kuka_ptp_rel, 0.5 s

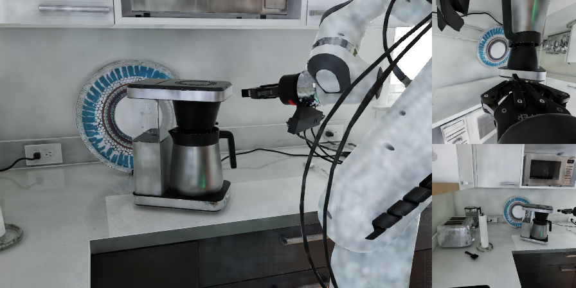R joints 9 -32 -52 -144 98 146 -136, 473 -310 320, 99 7 -14, -7 100 0, 0. Camera -197 557 464, 65 -72 -25, -74 -67 0

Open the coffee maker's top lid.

PTP_REL {A1 0.12, A2 0.41, A3 0.22, A4 0.29, A5 -0.18, A6 0.21, A7 0.60}
GRIP(0.2)
